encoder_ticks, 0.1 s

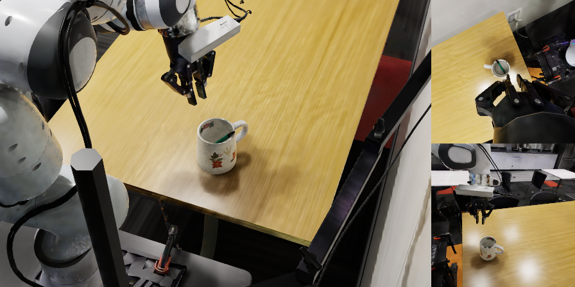R joints 7 -15 -13 -143 -20 123 -58, 415 -94 229, -8 -23 -97, -90 44 -4, 25. Camera -474 -453 1120, 64 23 -74, 33 -94 0
2127,1881,1904,424,1819,3444,1391,25

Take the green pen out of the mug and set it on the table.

2134,1928,1898,420,1786,3502,1319,26
